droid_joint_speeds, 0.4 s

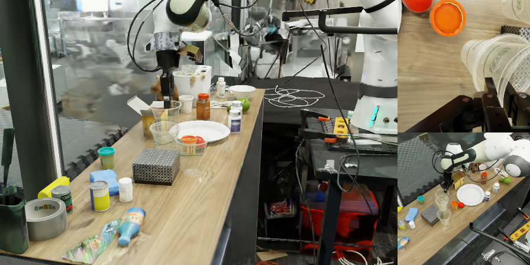R joints 17 37 -5 -96 28 128 -15, 645 217 169, -8 34 -94, -13 93 34, 6. Camera 275 1392 533, 21 -91 -35, -97 -23 0

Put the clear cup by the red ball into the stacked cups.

[-0.02, 0.08, 0.02, 0.02, 0.03, 0.06, -0.04, 0.90]
